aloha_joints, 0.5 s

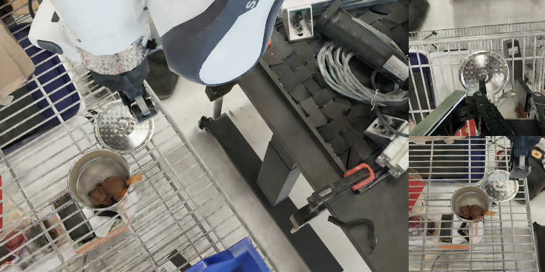R joints -13 24 1 -131 -4 155 -8, 514 -104 109, -1 -1 -100, 1 100 -1, 42. Camera 582 225 807, -18 -31 -93, -87 49 0
[-0.220, 0.423, 0.021, -2.294, -0.062, 2.706, -0.136, 0.47]

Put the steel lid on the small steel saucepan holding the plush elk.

[-0.251, 0.544, 0.028, -2.212, -0.055, 2.754, -0.177, 0.47]
